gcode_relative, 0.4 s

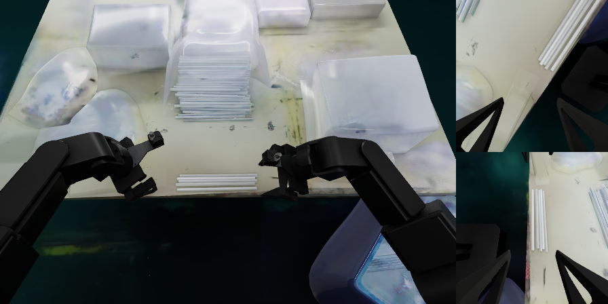R 539 23 692, 1 67 -74, 100 1 2, 74. L 556 312 681, 12 -26 -96, -84 -53 4, 88. Camera 331 123 1280, 43 -2 -90, -2 -100 2

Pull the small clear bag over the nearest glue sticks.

T1 G91 G1 X15.1 Y26.5 Z-31.1 A-0.3 B0.2 C-0.1 S69.8
T2 G91 G1 X-11.6 Y82.8 Z-5.9 A-0.5 B-1.5 C-20.8 S84.7
